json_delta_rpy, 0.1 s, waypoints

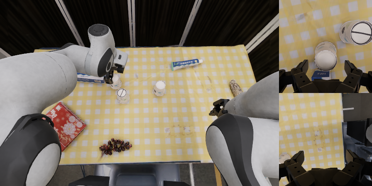R 325 -257 309, -4 1 -100, -100 0 4, 85. L 604 158 109, -1 0 -100, -99 14 1, 75. Camera 220 -5 853, 37 2 -93, 7 -100 0

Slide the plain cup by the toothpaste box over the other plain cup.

{"left": {"position": {"x": 1.9, "y": 0.3, "z": -9.2}, "rotation": {"roll": 0.2, "pitch": -0.1, "yaw": 0.7}}}
